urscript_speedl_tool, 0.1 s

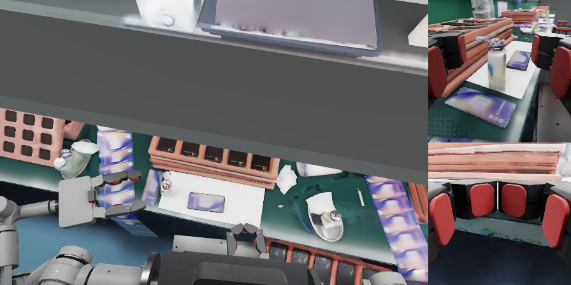R 142 1147 147, -7 5 100, 100 2 7, 1. L -277 1025 253, 96 13 23, 23 6 -97, 106. Camera 1171, 1 91 41, 100 -2 0

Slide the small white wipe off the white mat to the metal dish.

speedl(in_tool([-0.009, 0.002, 0.000, 0.00, 0.00, 0.00]), a=5) # right
rq_move(255) # right
speedl(in_tool([0.000, 0.000, 0.000, 0.00, 0.00, 0.00]), a=5) # left
rq_move(1) # left
